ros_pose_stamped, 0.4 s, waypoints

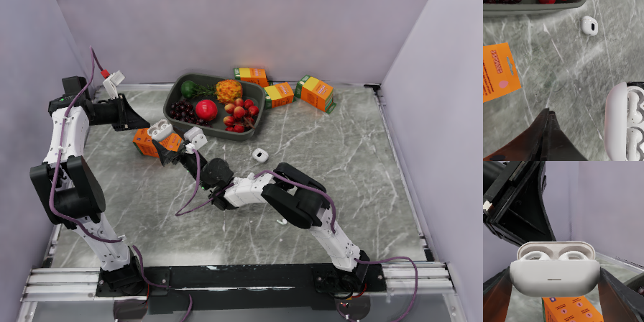R 350 211 237, 63 64 44, 71 -70 -1, 68. L 410 280 216, 46 -78 -43, -45 -62 64, 0. Camera -191 15 961, 53 -2 -85, -2 -100 1
right_pose: {position: {x: 0.3501, y: 0.2108, z: 0.2372}, orientation: {x: -0.491, y: -0.200, z: -0.780, w: 0.332}}
right_gripper: {position: 0.0684}
left_pose: {position: {x: 0.4100, y: 0.2799, z: 0.2165}, orientation: {x: 0.838, y: -0.105, z: 0.327, w: 0.423}}
left_gripper: {position: 0.0000}

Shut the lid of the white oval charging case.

right_pose: {position: {x: 0.3519, y: 0.2115, z: 0.2314}, orientation: {x: -0.496, y: -0.203, z: -0.778, w: 0.327}}
right_gripper: {position: 0.0275}
left_pose: {position: {x: 0.3961, y: 0.2621, z: 0.2215}, orientation: {x: 0.814, y: -0.130, z: 0.347, w: 0.448}}
